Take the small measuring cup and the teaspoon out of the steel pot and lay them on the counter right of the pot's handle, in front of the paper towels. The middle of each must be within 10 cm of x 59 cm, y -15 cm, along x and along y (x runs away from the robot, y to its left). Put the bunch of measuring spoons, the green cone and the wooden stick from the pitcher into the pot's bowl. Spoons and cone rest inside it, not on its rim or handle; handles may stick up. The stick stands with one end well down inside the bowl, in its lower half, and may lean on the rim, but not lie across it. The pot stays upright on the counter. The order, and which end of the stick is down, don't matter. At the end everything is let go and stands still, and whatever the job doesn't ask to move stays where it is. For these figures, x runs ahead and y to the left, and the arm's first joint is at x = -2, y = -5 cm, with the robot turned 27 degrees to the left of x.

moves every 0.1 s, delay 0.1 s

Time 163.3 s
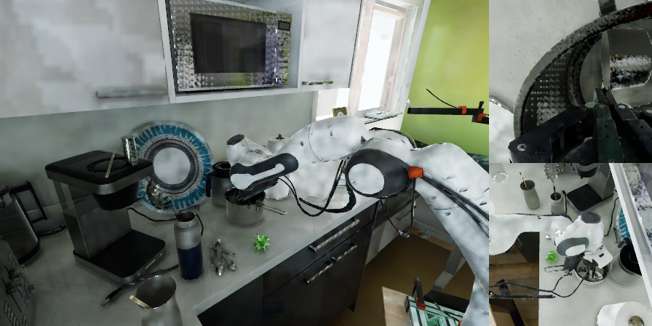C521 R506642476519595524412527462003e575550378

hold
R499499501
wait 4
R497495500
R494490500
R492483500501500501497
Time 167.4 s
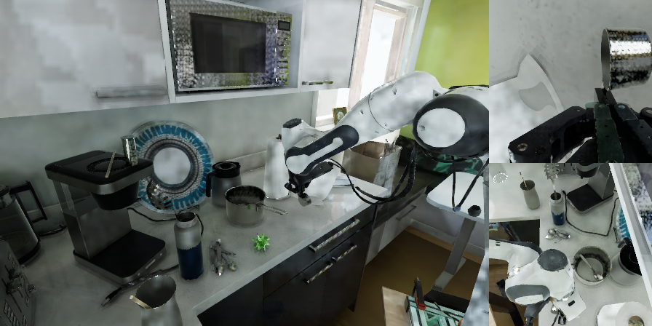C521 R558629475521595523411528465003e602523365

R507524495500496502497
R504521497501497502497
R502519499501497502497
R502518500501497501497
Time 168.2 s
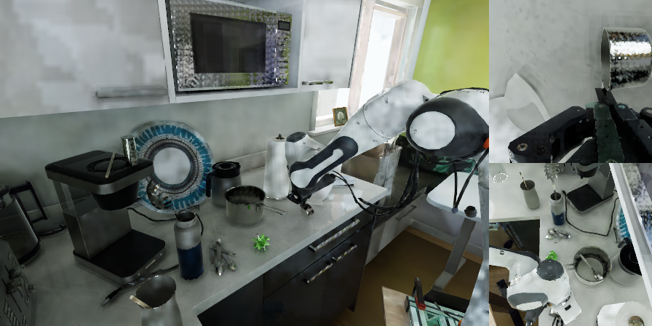C521 R560640474520595523411528463003e600524367

R502514500
R502513500
R502510500
R502507500
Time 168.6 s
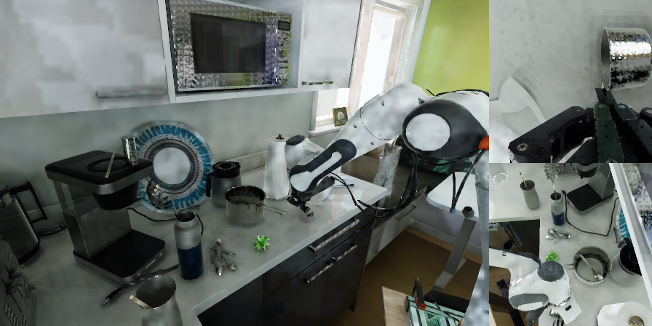C521 R560643474520595523412528463003e600525368

R502504499
R502503499
R502503499
R502501498
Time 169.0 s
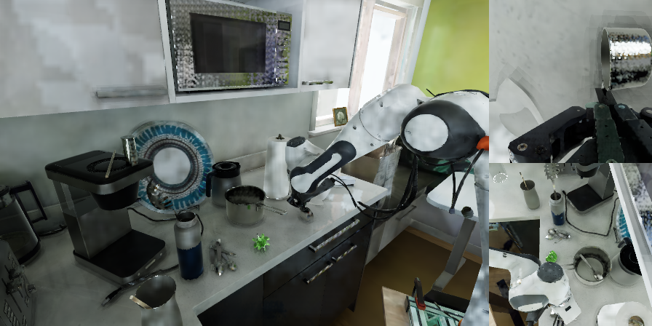C521 R560644475519595524412528462003e599526369

R501500498
R501500497
R501500497
R501500497
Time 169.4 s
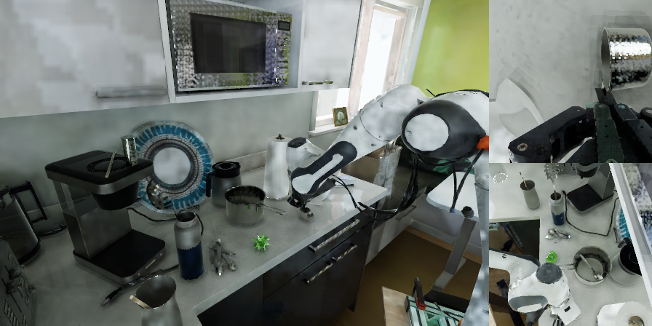C521 R560644475519595525411527462003e600525368

R501500498
hold
hold
hold
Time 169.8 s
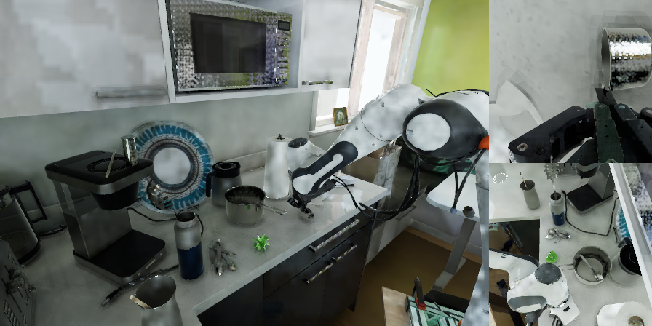C521 R561645474519595524411527462003e600525368

hold
R499499500500500500529
R499499500500500500529
R499499500500500500529
R499499500500500500525
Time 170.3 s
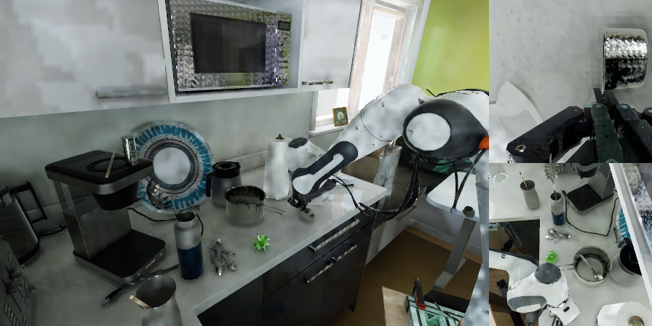C521 R561645474519595524411527462011e600525368

R499499500500500500516
R499499500500500500507
hold
hold
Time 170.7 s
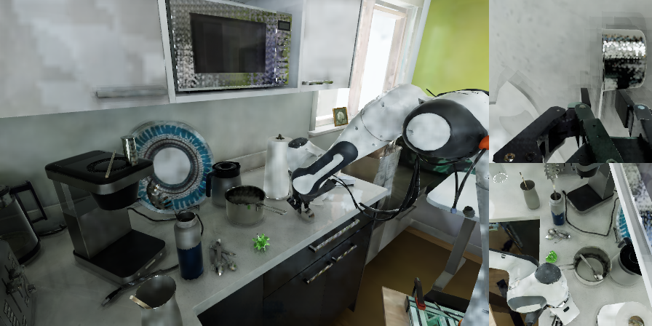C521 R561644474519595524411527462032e600525368

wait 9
R498492499500500500508
R497485497500500500508
R495473494501501501507
R494463492501501502500
R492460493506504507500
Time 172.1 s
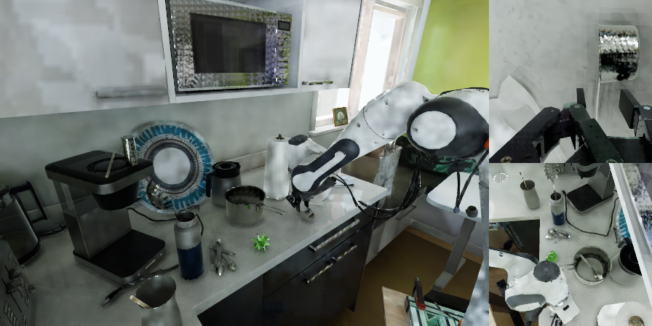C521 R559640474517595525411526462040e602524366

R491461494511506512500
R489468494513508515500
R486475493513509517500
R478478492506510516500
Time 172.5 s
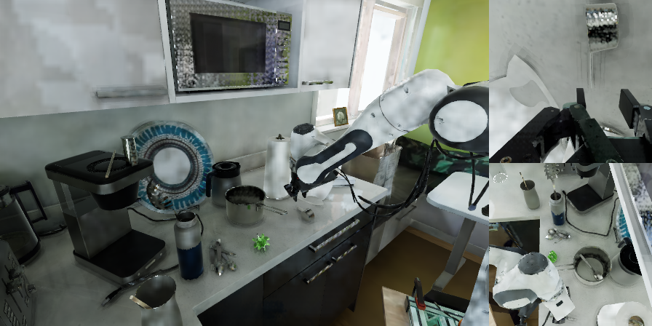C521 R555628474509594534407520469040e607520361

R470478493498511515500
R461479495493512514500
R455480497491512512500
R452482500490511511500
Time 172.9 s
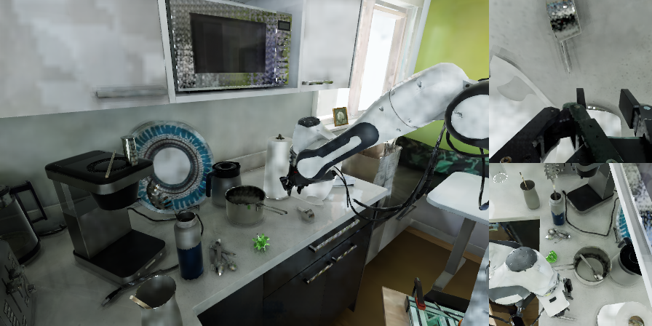C521 R547621471498594534402506479040e609518358

R449487502489511510500
R448492505488512509500
R447495507488512508500
R460500508491509505500
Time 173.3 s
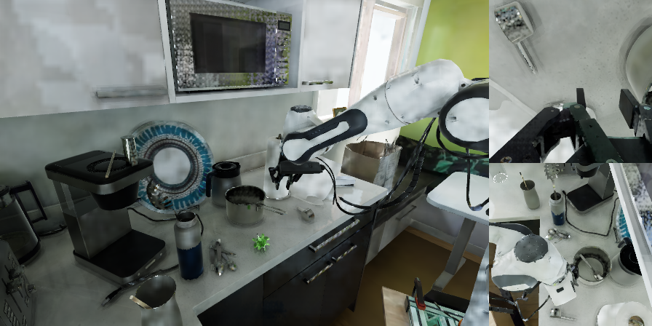C521 R534615469491596525401493488040e606519359

R458501508491509505500
R455501507490510506500
R449499506488511508500
R446499507488512508500
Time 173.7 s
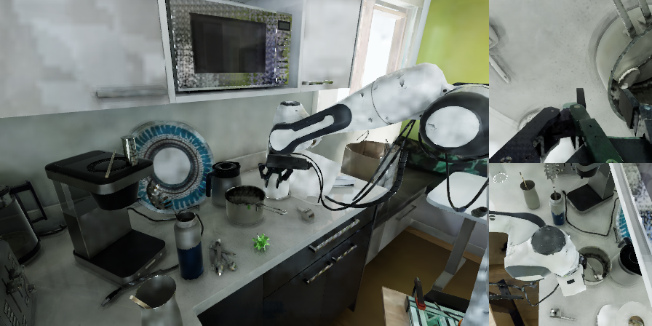C521 R523613469487597518401487497040e600523363

R449502508488511507500
R455504509489510506500
R466506509491508505500
R471508509490508503500
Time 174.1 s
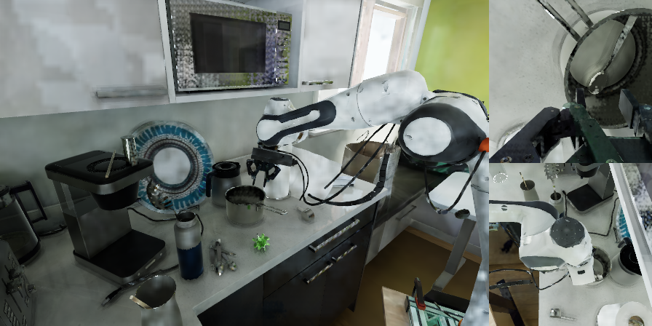C521 R510611468481598510402480508040e595527368

R476509508490508501500
R477509508490507501500
R479509508491506501500
R482512508490506500500
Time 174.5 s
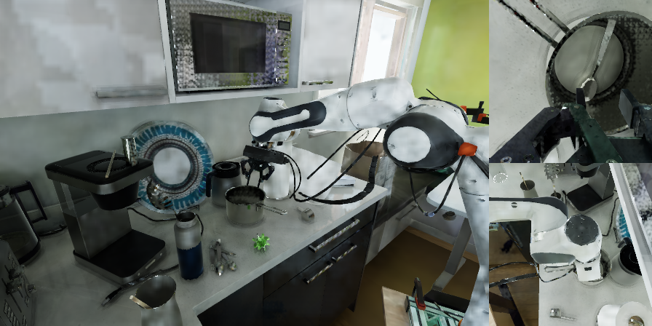C521 R505612468481598504403481515040e590532372

R485513507489506498500
R486514507489506498500
R486515508489505498500
R486514508491504498500
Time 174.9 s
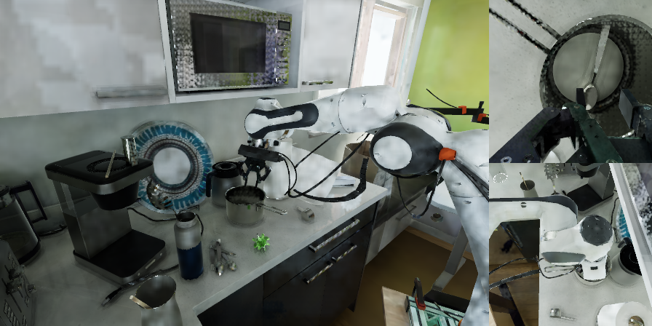C521 R503613468484599496403485520040e587538376

R488512508494503499500
R489509507496503501500
R490507505497503501500
R492505503497502501500
